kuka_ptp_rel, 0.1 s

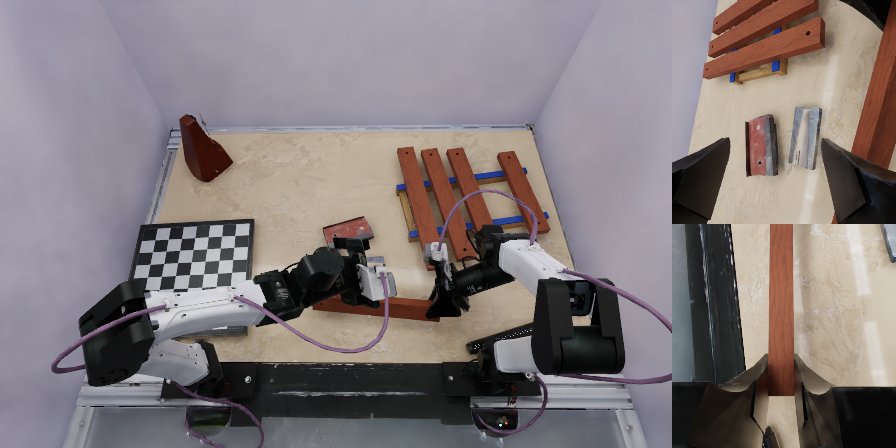R joints 0 79 36 -58 -56 -75, 141 -183 77, -12 83 -55, 90 -14 -41, 20. L joints -65 78 42 11 -7 39, 215 -41 168, 50 -75 -43, -77 -17 -61, 86. Camera -159 -1 963, 51 2 -86, 0 -100 -3

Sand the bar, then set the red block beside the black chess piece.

R: PTP_REL {A1 0.26, A2 -5.46, A3 -3.18, A4 3.17, A5 0.50, A6 -0.12}
R: GRIP(0.0)
L: PTP_REL {A1 5.55, A2 4.60, A3 2.02, A4 2.72, A5 6.30, A6 -2.50}
L: GRIP(87.0)
